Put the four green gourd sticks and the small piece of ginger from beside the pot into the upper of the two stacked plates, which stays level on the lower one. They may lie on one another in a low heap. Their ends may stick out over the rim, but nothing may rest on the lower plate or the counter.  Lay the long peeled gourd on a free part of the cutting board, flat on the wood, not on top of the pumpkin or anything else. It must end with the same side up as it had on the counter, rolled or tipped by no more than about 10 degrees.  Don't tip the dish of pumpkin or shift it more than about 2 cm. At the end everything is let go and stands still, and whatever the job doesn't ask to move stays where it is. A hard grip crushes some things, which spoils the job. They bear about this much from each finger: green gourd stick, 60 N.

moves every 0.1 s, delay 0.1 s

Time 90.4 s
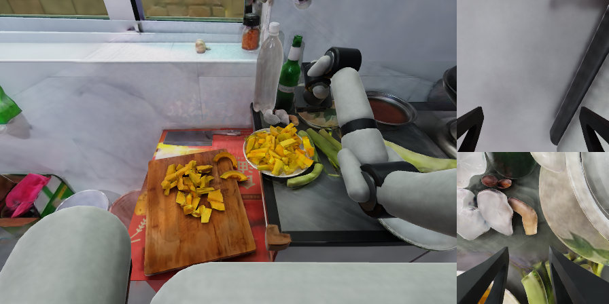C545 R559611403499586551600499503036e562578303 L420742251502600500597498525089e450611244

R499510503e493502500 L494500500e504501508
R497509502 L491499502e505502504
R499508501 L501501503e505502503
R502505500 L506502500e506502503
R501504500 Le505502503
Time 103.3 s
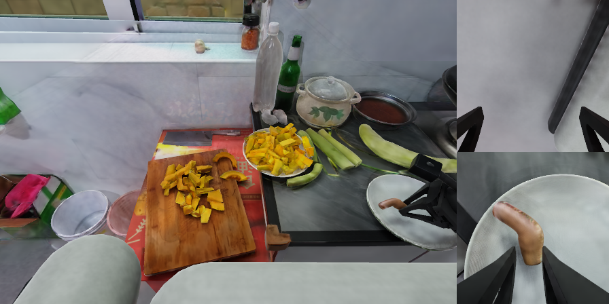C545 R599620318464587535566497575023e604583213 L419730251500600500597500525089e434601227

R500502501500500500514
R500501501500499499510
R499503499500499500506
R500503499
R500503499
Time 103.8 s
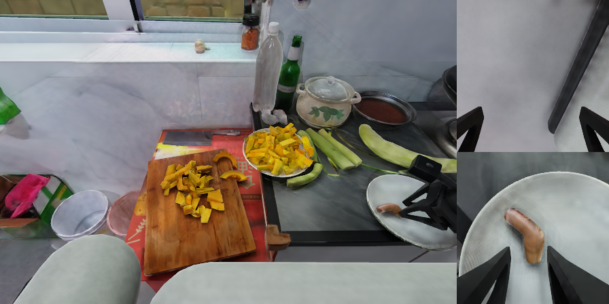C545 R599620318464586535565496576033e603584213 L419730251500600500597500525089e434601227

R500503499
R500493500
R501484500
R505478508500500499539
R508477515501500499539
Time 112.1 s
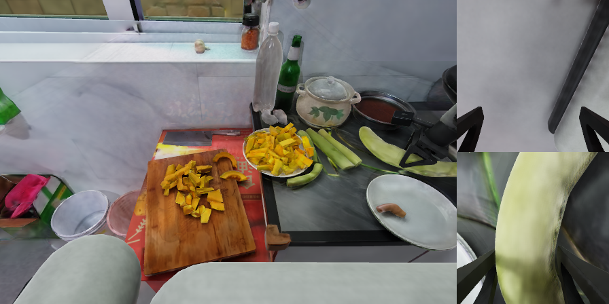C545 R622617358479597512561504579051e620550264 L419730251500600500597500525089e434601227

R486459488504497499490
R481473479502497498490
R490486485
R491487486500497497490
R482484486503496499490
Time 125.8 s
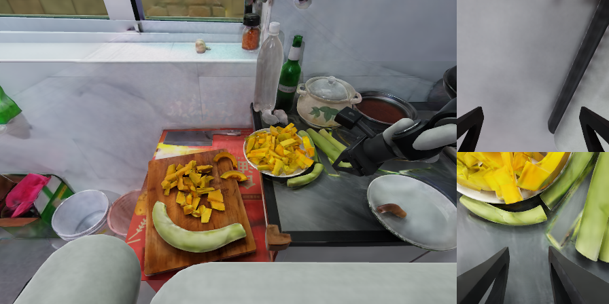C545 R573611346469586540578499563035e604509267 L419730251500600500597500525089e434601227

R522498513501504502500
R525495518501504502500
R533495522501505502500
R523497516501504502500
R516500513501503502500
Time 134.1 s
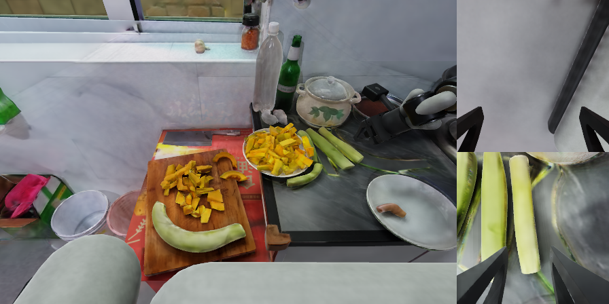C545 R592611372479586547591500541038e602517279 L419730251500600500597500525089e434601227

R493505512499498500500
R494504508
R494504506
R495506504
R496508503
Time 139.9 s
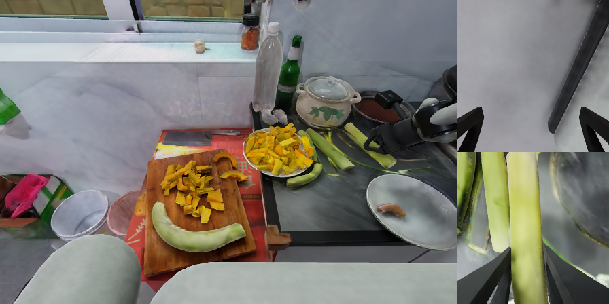C545 R594608357485585550596501527028e607513267 L419730251500600500597500525089e434601227

R515503474500508499490
R512501475500507500490
R511497473501509500490
R512499464501510500490
R513501474500508499490
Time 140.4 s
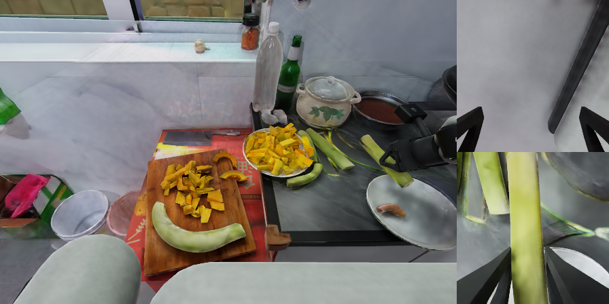C545 R600610341493586551599500513028e610511255 L419730251500600500597500525089e434601227

R511500476500507500490
R510498472501508500490
R512501464500510500490
R513502473500508499490
R509502482501506500490
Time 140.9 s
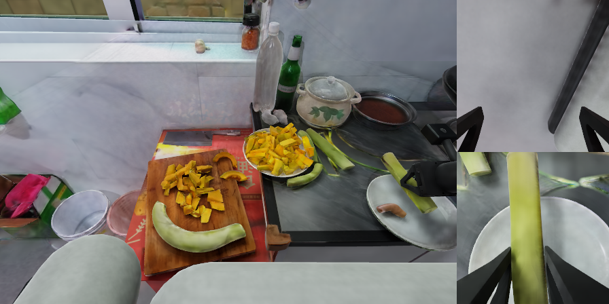C545 R605610327500586551600500500028e610510243 L419730251500600500597500525089e434601227

R506505483501505500490
R505508482500505500490
R506508484500504499490
R504506488500503499490
R502505490
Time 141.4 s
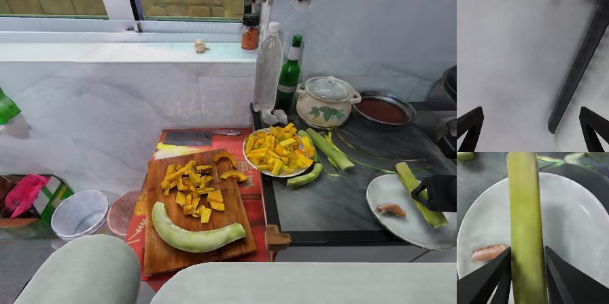C545 R607612321504585552600500493028e610510239 L419730251500600500597500525089e434601227

R502506494
R501508498
R500510498
R499511497
R500510498
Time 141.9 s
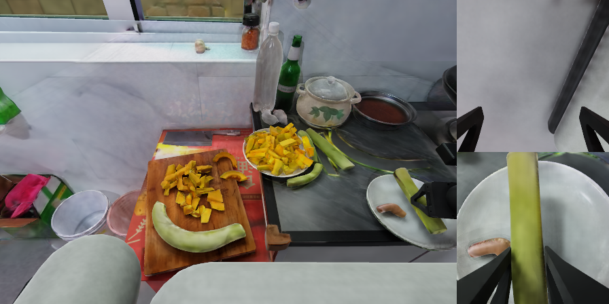C545 R606615320503585552600501493028e611511239 L419730251500600500597500525089e434601227

R502508498
R502505498
R502502498
R502502498
R502502498
R502501499
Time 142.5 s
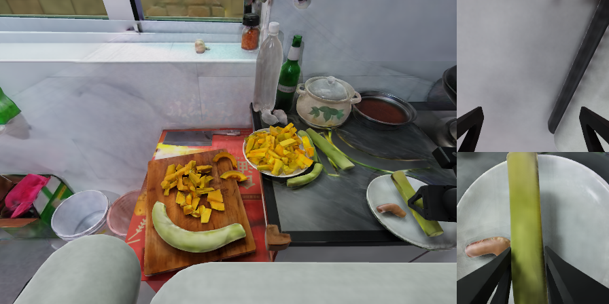C545 R607617320503586552600501493028e611511241 L419730251500600500597500525089e434601227

hold
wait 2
R502506500500501500490
R504510500
R504514499
R502514499
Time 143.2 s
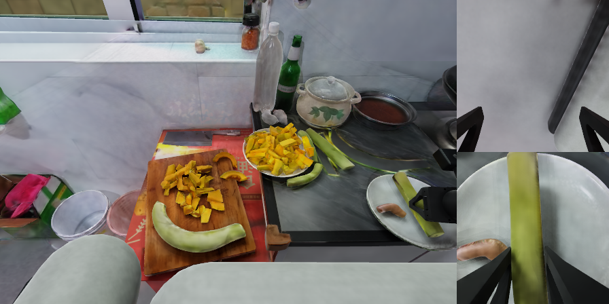C545 R609619320505585552600499491028e611512242 L419730251500600500597500525089e434601227

R499508500
R498504500
R498501500500500502514
R497501501501500502510
R497500501501500502508
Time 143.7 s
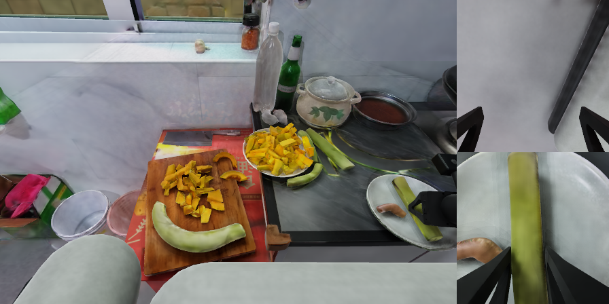C545 R609621320505585552600499491037e611513244 L419730251500600500597500525089e434601227

R497501500
R498502499
R498501499
R499492500
R499482500
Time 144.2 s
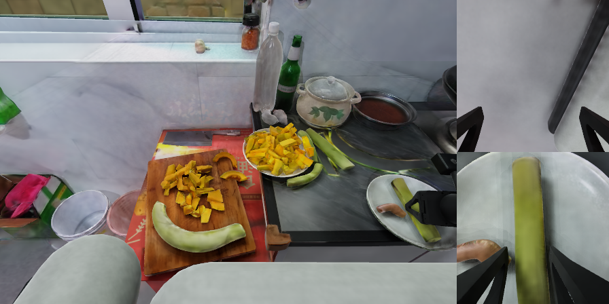C545 R609621320504585552600500491037e611512244 L419730251500600500597500525089e434601227

R497477510500500500512
R490477519501499500512
R484483530501496499507
R480490533499493499500
R479494535498491499500
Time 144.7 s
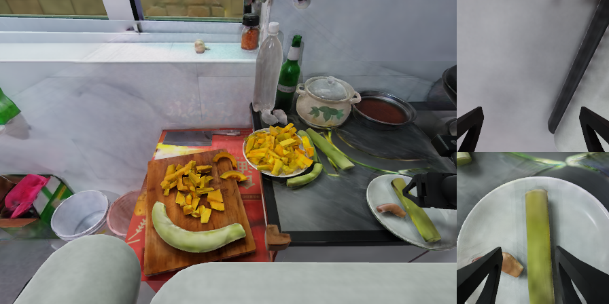C545 R603612328501586551600501496048e610511245 L419730251500600500597500525089e434601227

R482497533498491499500
R481499532498490499500
R478499533498489500500
R485499523499493500500
R485499523498493499500
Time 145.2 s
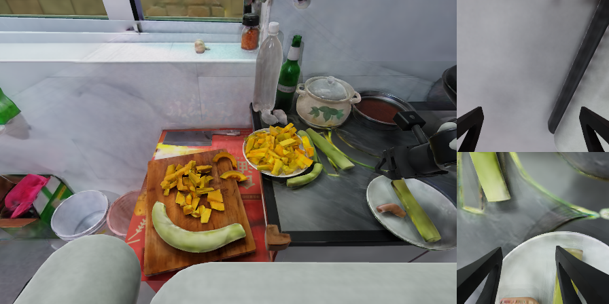C545 R595611344495587549599500511048e609512259 L419730251500600500597500525089e434601227

R484499526497491499500
R480496536499489499500
R483497524499492500500
R485500521498493500500
R484500526498492499500
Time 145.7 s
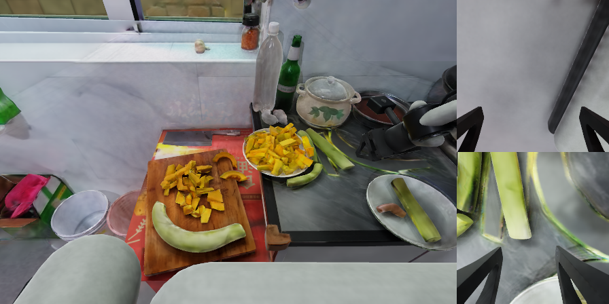C545 R589611355489590543597500524048e605514270 L419730251500600500597500525089e434601227

R481497534499490499500
R481498523499492500500
R487502518498494500500
R490505517498495499500
R490503519499495499500
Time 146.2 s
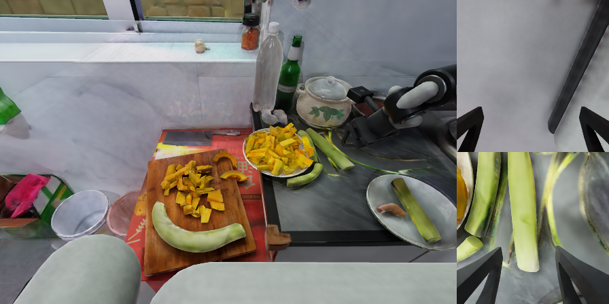C545 R584610367486591540594499535048e601517280 L419730251500600500597500525089e434601227

R486503515499495500500
R491503513500496500500
R495502509
R497504505
R498505504
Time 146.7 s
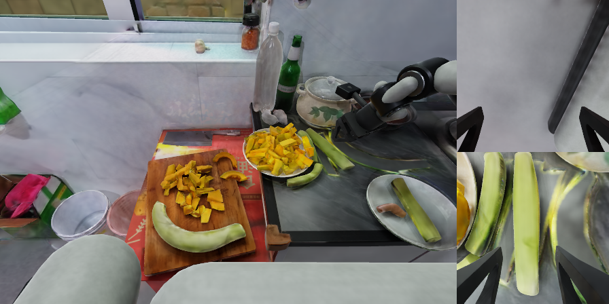C545 R579612372484591538592500540048e598519285 L419730251500600500597500525089e434601227

R499507504
R498507504
R497506505
R498503504
R499500504
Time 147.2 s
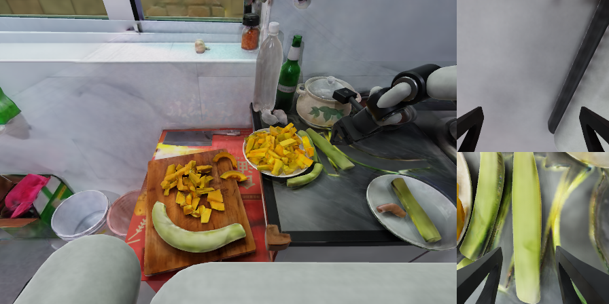C545 R579616372484591537591500540048e598521286 L419730251500600500597500525089e434601227

R500498503
R500498504
R499498504
R499498503
R499499502
hold
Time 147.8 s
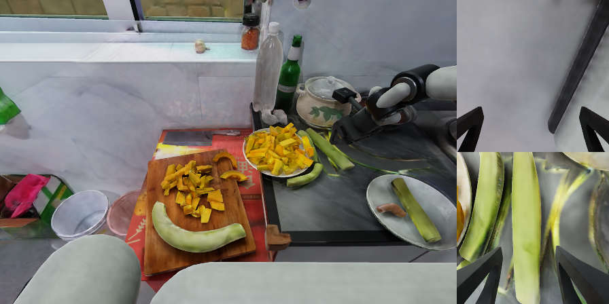C545 R579615373484591538591500541048e597522287 L419730251500600500597500525089e434601227

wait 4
R499509502499499500500
R498517503
R497516500
R497516498
R499513501
R500510501
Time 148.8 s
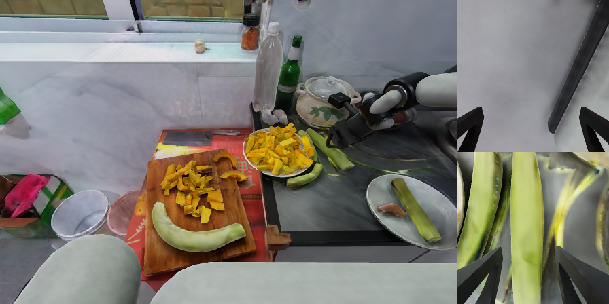C545 R578621374483591538591500541048e596525289 L419730251500600500597500525089e434601227

R499510500
R500508501
R500509501
R500507500
R500507500
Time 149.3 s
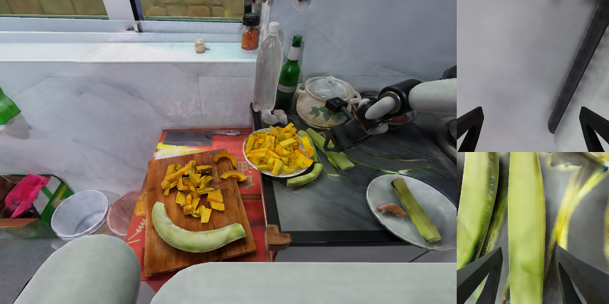C545 R578625374483591537591500541048e596527291 L419730251500600500597500525089e434601227

R500508501
R500509501
R500507500
R500503500500499500493
R501501500500499500493
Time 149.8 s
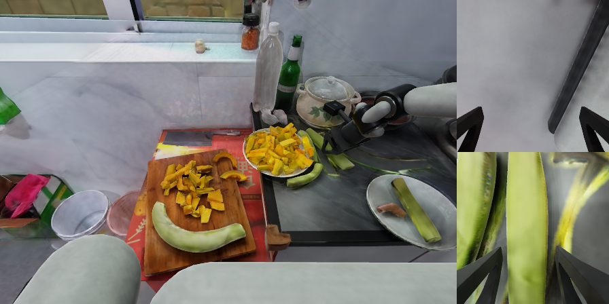C545 R577627375483591537591500542046e595529292 L419730251500600500597500525089e434601227

R501501499500500500486
R501501499500500500486
R501501499500500500486
R501501499499500500486
R501501499499500500493
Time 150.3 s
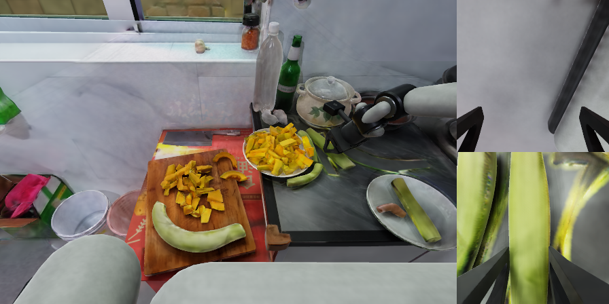C545 R577627375483591537591500542034e595529292 L419730251500600500597500525089e434601227

R501501499500500500493
R500501499500500500493
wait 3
R500491500
R500481500
R501466501
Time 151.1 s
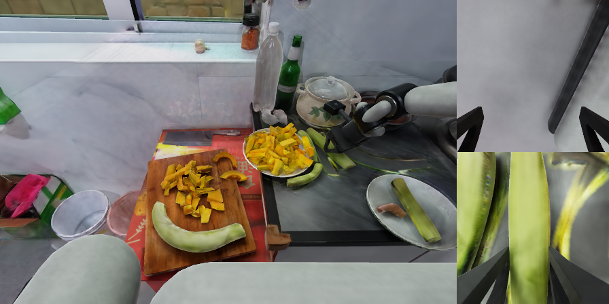C545 R578624375483591537591500542034e596527290 L419730251500600500597500525089e434601227

R501458502
R509465491501503500490
R517475480500505501490
R524483473499506500490
R529491472500507499490
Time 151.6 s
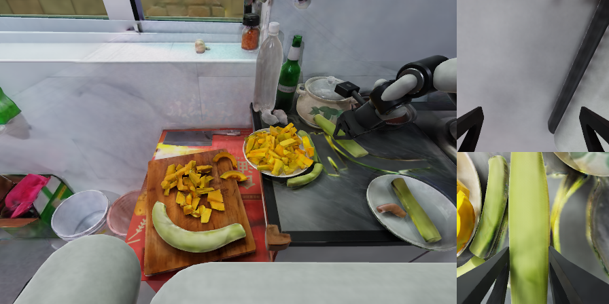C545 R582610369483591537592501538034e599518282 L419730251500600500597500525089e434601227

R526494473501507499490e518493471
R524499471501507499490e517496471
R519500479500506499490
R519499479500506500490
R521498475501506500490
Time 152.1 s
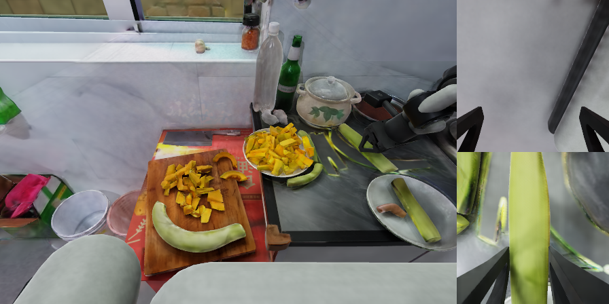C545 R592609356488592538596500529034e606514270 L419730251500600500597500525089e434601227

R524499470501507500490
R521499480501506499490
R518498481501506499490
R518497477501506500490
R523498470501507500490
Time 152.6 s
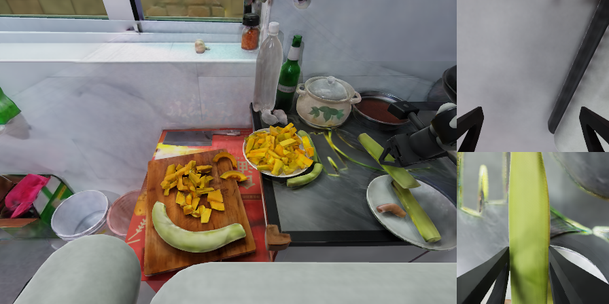C545 R600609344491591540598500520034e609512260 L419730251500600500597500525089e434601227

R521499479501506499490
R518498480501505499490
R518498477501505500490
R524499471501507500490
R520500478500506499490
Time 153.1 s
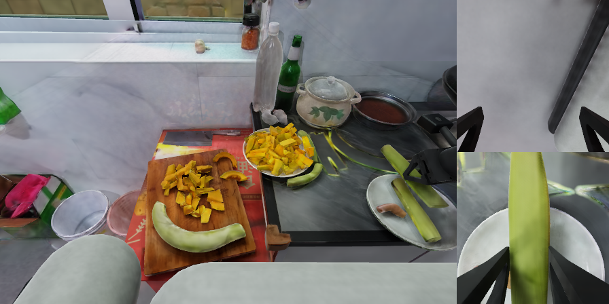C545 R611609331497592540600500509034e610510249 L419730251500600500597500525089e434601227

R514500483501504500490
R510501485501503500490
R513503483501504500490
R511503485500503500490
R507501490500502500490
